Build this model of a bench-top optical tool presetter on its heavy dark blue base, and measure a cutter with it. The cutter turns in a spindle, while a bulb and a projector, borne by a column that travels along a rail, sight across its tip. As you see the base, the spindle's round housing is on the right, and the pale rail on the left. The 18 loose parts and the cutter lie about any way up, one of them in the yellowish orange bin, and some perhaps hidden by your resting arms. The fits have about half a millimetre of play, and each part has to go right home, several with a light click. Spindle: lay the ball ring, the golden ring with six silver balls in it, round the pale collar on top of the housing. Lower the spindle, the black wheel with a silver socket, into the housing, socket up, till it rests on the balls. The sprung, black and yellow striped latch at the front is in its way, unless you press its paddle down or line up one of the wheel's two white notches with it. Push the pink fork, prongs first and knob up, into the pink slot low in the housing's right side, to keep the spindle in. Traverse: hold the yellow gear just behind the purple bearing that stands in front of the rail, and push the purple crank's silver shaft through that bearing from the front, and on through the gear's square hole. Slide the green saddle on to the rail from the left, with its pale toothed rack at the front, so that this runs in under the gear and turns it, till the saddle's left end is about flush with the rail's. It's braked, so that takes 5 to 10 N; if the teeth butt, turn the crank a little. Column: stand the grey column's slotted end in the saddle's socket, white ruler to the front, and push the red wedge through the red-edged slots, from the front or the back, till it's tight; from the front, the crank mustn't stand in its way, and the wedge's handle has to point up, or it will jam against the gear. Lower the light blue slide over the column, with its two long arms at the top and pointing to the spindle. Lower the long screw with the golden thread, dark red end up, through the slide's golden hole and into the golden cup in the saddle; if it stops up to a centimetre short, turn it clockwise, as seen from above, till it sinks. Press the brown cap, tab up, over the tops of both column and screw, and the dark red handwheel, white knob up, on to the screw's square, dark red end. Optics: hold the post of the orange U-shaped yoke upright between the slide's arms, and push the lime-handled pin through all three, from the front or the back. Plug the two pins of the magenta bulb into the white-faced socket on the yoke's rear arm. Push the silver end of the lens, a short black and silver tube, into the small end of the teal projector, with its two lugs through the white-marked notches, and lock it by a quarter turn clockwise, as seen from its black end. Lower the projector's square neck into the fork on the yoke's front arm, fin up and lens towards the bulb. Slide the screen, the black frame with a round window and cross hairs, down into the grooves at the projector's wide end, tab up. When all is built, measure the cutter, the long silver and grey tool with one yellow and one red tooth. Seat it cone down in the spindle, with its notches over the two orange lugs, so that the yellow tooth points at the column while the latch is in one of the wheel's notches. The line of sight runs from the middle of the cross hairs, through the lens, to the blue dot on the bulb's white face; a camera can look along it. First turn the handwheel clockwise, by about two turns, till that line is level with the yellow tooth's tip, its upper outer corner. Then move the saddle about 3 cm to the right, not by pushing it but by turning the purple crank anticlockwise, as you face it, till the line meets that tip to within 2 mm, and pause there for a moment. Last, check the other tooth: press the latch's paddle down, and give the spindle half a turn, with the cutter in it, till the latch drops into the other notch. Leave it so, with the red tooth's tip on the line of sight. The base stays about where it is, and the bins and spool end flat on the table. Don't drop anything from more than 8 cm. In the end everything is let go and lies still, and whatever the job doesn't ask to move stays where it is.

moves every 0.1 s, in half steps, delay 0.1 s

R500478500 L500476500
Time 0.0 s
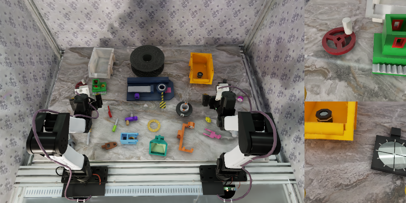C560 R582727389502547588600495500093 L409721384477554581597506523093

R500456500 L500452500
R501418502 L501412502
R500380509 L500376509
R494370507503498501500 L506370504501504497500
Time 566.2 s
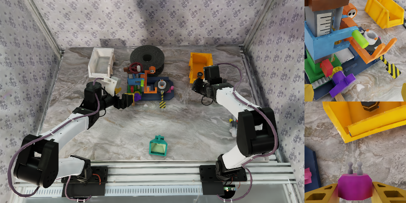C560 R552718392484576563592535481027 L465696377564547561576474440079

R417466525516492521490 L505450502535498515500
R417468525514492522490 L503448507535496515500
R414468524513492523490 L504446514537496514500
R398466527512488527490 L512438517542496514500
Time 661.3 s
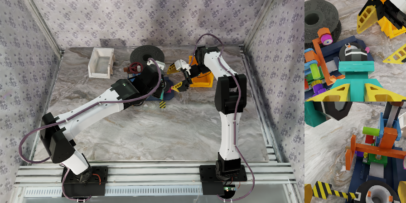C560 R515702395407531481477491597079 L500672376526571566594498466010

R505500491489502501500 L462538524485446511491
R501496493494500501500 L461538520486450513491
R499498494 L459544516487454515491
L457550513490456516491
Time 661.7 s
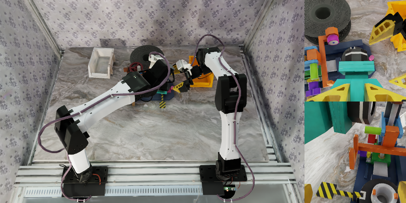C560 R516702394407530480478495597079 L501673381515572567599492486010

L456556505490466518491
L455556498491474519491
L457546493491482519491
L457546493492486521491
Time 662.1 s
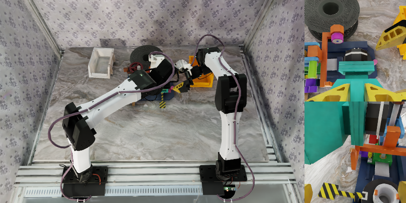C560 R516702394407530480478496597079 L501676383510573568599489496010

L458554490491488524491
L458554490491490524491
L458560490491490524491
L461562491491492524491
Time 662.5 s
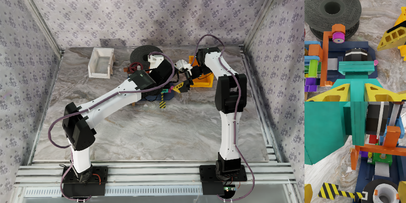C560 R516702394407530480478496597079 L500678382509573567599490498010

L462556493492492521491
L464546494494492520491
L464540494496492520491
L464538494496492520491
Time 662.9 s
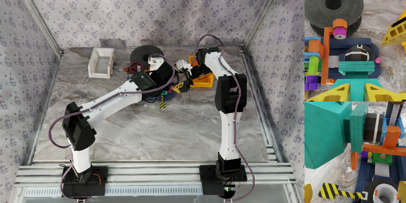C560 R516702394407530480478496597079 L500680382508574567600491498010

L464540494494492520491
L464538492494492520491
L466532493495492518491
L471526494494494516491
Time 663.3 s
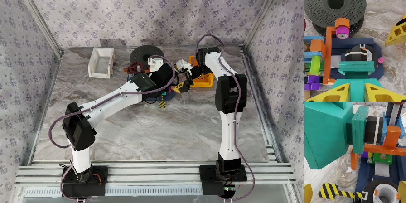C560 R516702394407530480478496597079 L498682382505574567600494500010

L478520495494496511491
L487512495495498509491
L492510497495498504491
L496508500
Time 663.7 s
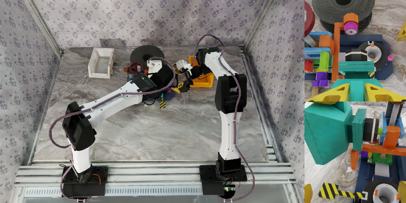C560 R516702394407530480478496597079 L496684381500575566600499501010

L498504501
hold
L503496503
L503496503
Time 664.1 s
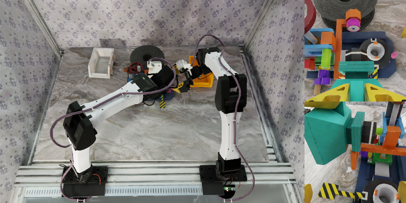C560 R516702394407530480478495597079 L496685381499576565600500502010

L503496501
L503494501
L503494501
L503494501
L504494500
L504494500
L500498504502500499491
L496502506
L496502506
L495506509504498500491
L492510510
L492510510
L493510510
L493504510
L493504510
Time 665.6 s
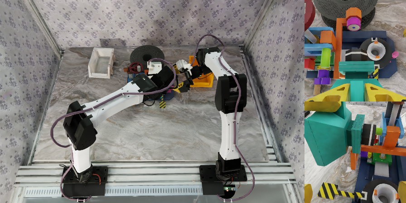C560 R516702394407530480478495597079 L496686381499576565600500502010

L493504508
L493504508
L492502506
L493498503
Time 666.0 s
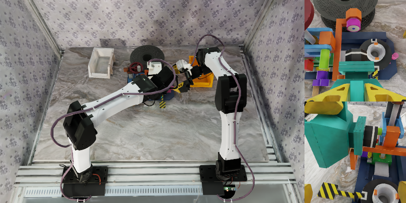C560 R516702394407530480478495597079 L495687382498576566600500503010

L496494502
L498490501
L500490500
L500490500
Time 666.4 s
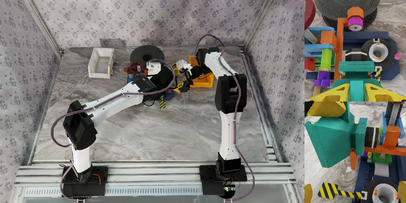C560 R516702394407530480478495597079 L495687382498576566600501503010

L500490500
L500492500
L500492500
L500492500
L500492500
L500496500
L502500499
L502502499
L501504497
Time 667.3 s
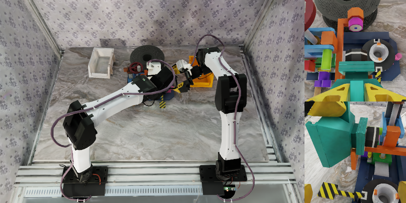C560 R516702394407530480478495597079 L495688382498575566600501503010

L502506499
L502506499
L501506497
L501508497
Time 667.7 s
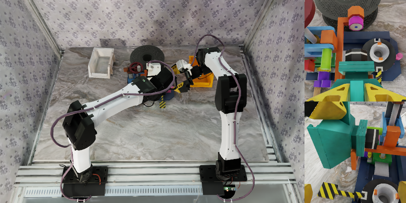C560 R516702394407530480478495597079 L495688382498575566600500503010

L502512499499502498491
L502514499
L502514499
L502514499
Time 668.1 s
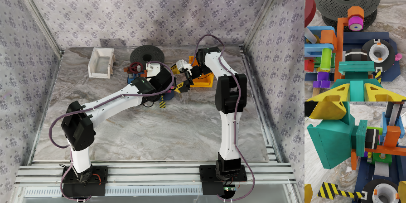C560 R516702394407530480478495597079 L494688382499574567600499503010

L502514499
L502514499
L504514498
L502514499
L502512499
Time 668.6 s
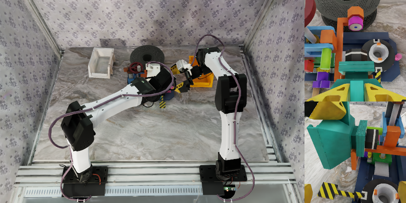C560 R516702394407530480478495597079 L494689382499574567600499502010

L502508499
L502508499
L502508499
L502506499
L502508499
L502506499
L502506499
L502506499
L502506499
L502506499
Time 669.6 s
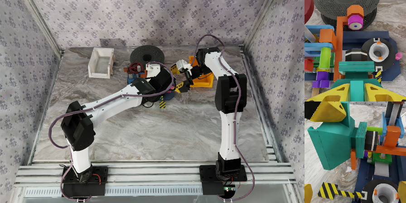C560 R516702394407530480478495597079 L494689382499575566600499502010

L502504499
L502504499
L502504499
L502504499
L502504499
L502504499
L502504499
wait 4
L500508500500500500508
L500516500
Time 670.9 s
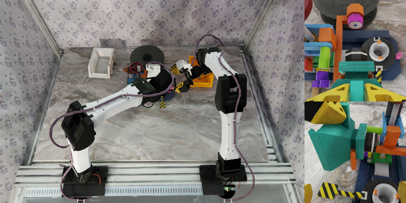C560 R516702394407530480478495597079 L495690382499575566600500502010

L500524500
L500528500
L503526501
L503522501
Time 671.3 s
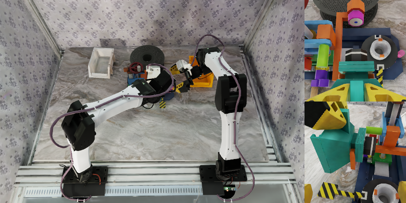C560 R516702394407530480478495597080 L494693382499575566600500502010

L501522502
L501522502
L501522502
L501516502
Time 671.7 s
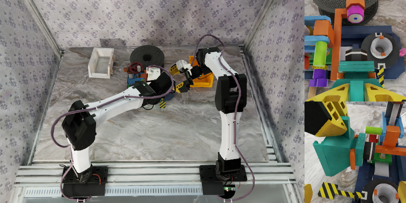C560 R516702394407530480478495597080 L494695382499575566600500502010

L501512502
L501508502
L501506502
L500506500
L500506500
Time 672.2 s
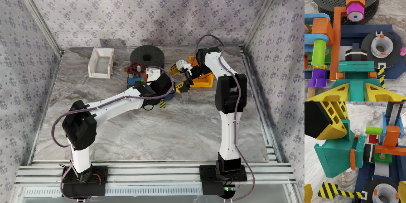C560 R516702394407530480478495597080 L495696382499575566600500502010

L500506500
L500504500
L499504498
L499504498
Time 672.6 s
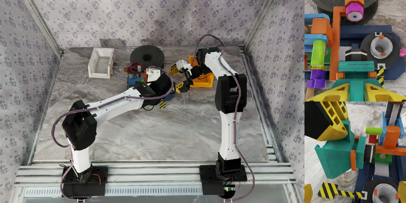C560 R516702394407530480478495597080 L495696382499575566600499502010

L499504498
L499504498
L497504499
L499504498
L499504498
L499504498
R505504502498506496487 L499504498498500501525
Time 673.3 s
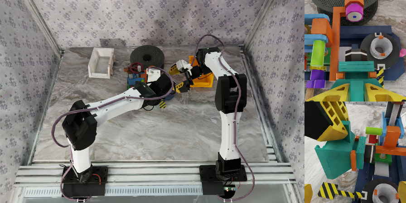C560 R516702394407530480478495597080 L495696382499575567600499502010

R510508502498514495487 L499504498498500501525
R512506503496520491480 L501496493498500501514
R515492513499524492486 L504488489500500500500
R518486525501526493479 L502480481
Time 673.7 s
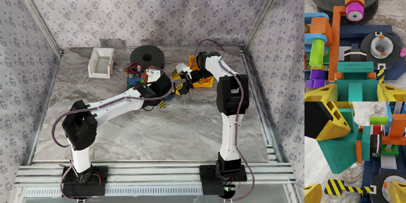C560 R517706391407532484484502599055 L495697382499575567600499502034

R519494527500528491486 L500472476
R521502526498530490480 L500464467
R519502527497532488486 L497454460
R520498530497536488479 L494454463
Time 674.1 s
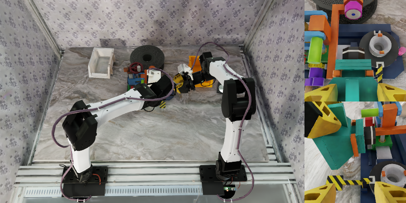C560 R520708391407537494497507600028 L496697381499574567600499502034

R523496531497538488485 L493454470
R527498534497542488479 L493456475
R529500535496546486486 L493458479
R530502537495548485500 L493458479
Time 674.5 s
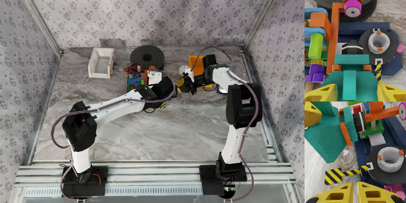C560 R525711391410544507515514598000 L496696379499574567600499502034

R530500537495550485500 L493458479
R532498541494552483500 L493464484
R535500539494554483500 L492470493
R535500539496554482500 L494482501
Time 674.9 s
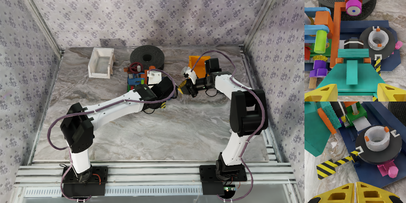C560 R530714391418554522538520591000 L495692376499575566600499502034

R534500537496554482500 L496494502
R535500539496554482500
R534498537496554482500 L500502504
R531500534496554482500 L500500504
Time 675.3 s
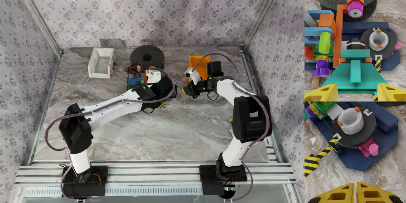C560 R537718392432564535560522576000 L495691376499575566600500502034

R530500532496554482500 L500500504
R532498532496554482500 L500500504
R535498533498556481500 L500500504
R535498533498556481500 L500500504
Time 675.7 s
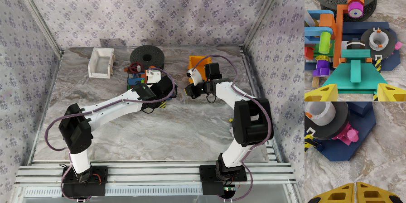C560 R542721391448574543578521558000 L495691376499575566600500502034

R535500528496556482500 L502500504
R537500527496556482500
R539500524494556481500
R540502521493556479500
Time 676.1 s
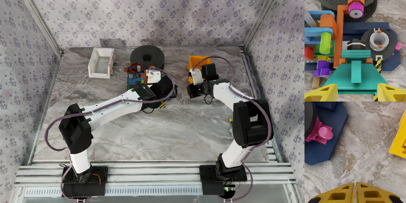C560 R547724391466581548592516537000 L495691376499575566600500502034

R540500521491556480500
R538500526493556479500
R539504528491556480500
R542518525488558479500
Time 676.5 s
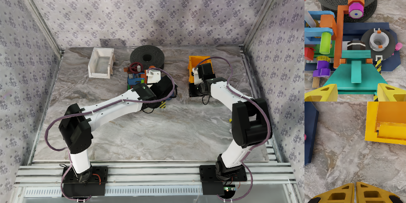C560 R552724390485587548599510514000 L495691376499575566600500502034

R542524520487558477500
R535528524494546481500
R527528525498532486500
R521524528501522488500
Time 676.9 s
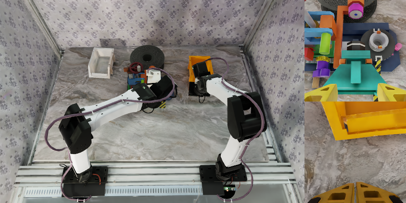C560 R557730390501591542600502493000 L495691376499575566600500502034

R516518530504518489500
R513510534507514492500
R509504535510510493500
R508504538511508495500
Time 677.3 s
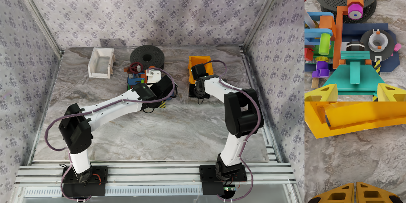C560 R558734389504592538599500489000 L495691376499575567600499502034

R507506541513508494500
R506510543513508494500
R506508543514508496500
R507502541514508496500
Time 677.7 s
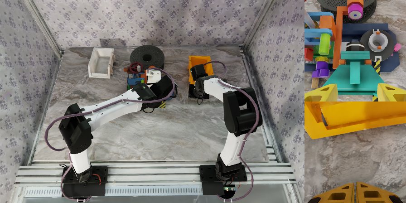C560 R558736389505593538599500489000 L495691376499575567600499502034

R507496539514508496500
R506496537514506496500
R506496537514506496500
R505496535513506494500
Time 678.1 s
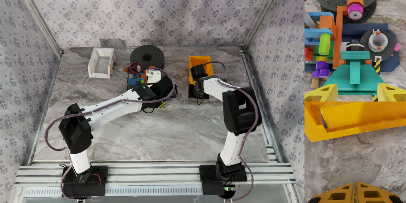C560 R558736390505592539599500489000 L495691376499575567600499502034

R505494531511506495500
R504490524509504496500
R502488519508504499500
R501494511
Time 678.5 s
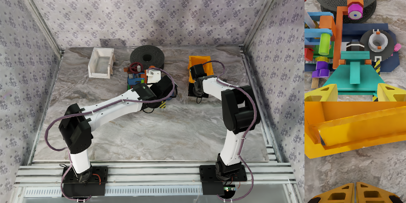C560 R559736394508590543599498486000 L495691376499575567600499502034

hold
hold
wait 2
R500504504
R500508513
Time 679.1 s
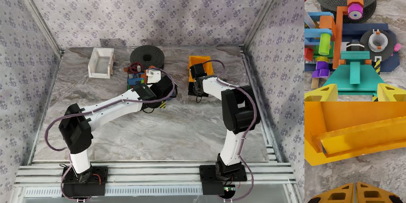C560 R559736395508590544599498485000 L495691376499575567600499502034

R499510518
R500512520
R503508521
R505506522
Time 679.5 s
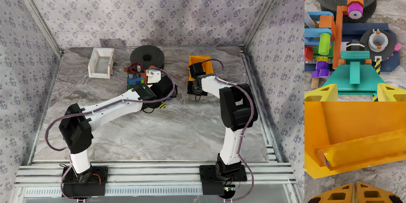C560 R558737398508590543599498485000 L495691376499575567600499502034

R508504523
R509502520
R507502515
R506502513
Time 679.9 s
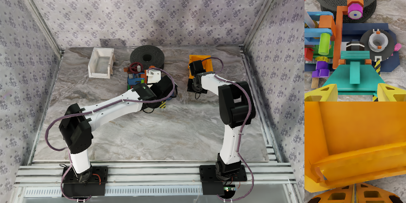C560 R559738402509589544599499483000 L495691376499575567600499502034

R507504510496494500500
R506504508496494500500
R507504506494494501500
R505506502494494501500
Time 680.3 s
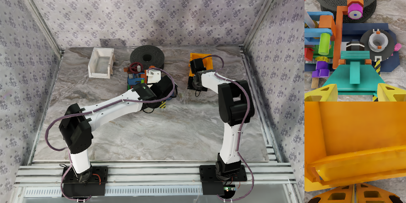C560 R560737405509589546599499483000 L495691376499575567600499502034

R503508497492494501500
R502510490491492500500
R502510486491492500500
R501510484491492500500
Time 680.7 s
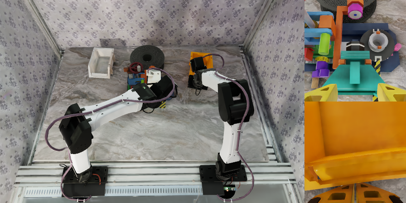C560 R560737407509588546599499483000 L495691376499575567600499502034

R501510484491494500500
R501510484491494500500
R501510484492494501500
R500508487492496501500
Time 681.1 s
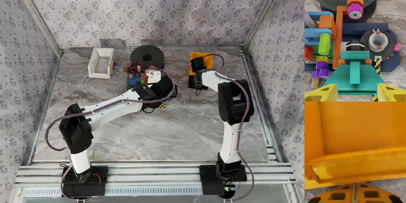C560 R560737406508589545599498485000 L495691376499575567600499502034

R499506489494498501500
R499504492
R498502496
hold
